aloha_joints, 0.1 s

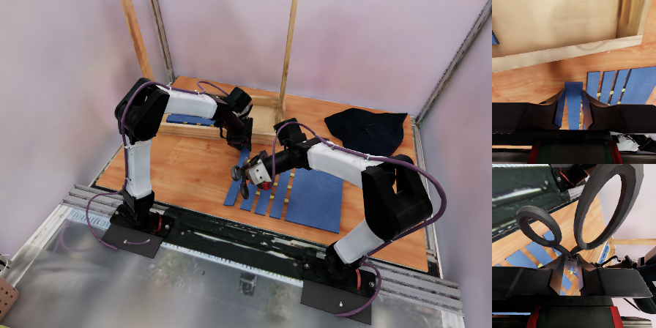R joints 44 82 51 -24 -53 -102, 173 18 139, -30 82 -48, 43 57 70, 25. L joints -30 107 72 -24 1 -33, 363 72 45, 43 -27 -86, 0 -96 29, 36. Camera -325 -133 810, 61 18 -77, 28 -96 0
[-0.521, 1.872, 1.252, -0.415, 0.016, -0.585, 0.40, 0.766, 1.425, 0.890, -0.414, -0.921, -1.785, 0.28]

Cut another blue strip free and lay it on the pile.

[-0.521, 1.872, 1.252, -0.415, 0.016, -0.585, 0.22, 0.758, 1.442, 0.916, -0.422, -0.921, -1.798, 0.00]
